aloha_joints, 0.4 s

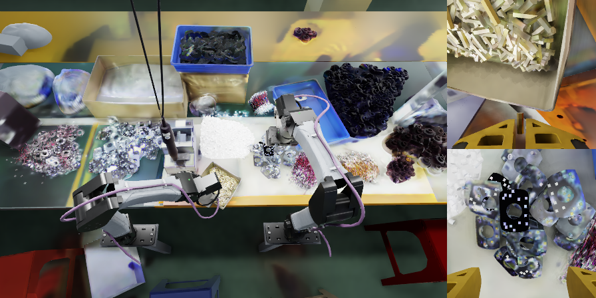R joints 10 87 77 -66 3 9, 313 -261 166, 25 0 -97, 1 -100 0, 53. L joints -68 94 55 -43 -28 59, 185 68 56, 48 7 -87, -73 58 -36, 3. Camera -123 -38 952, 46 -1 -89, -1 -100 1
[-1.183, 1.634, 0.954, -0.757, -0.491, 1.028, 0.03, 0.178, 1.525, 1.351, -1.152, 0.045, 0.165, 0.57]

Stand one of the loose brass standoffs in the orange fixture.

[-1.135, 1.577, 0.916, -0.813, -0.503, 1.441, 0.00, 0.178, 1.525, 1.351, -1.153, 0.045, 0.165, 0.57]
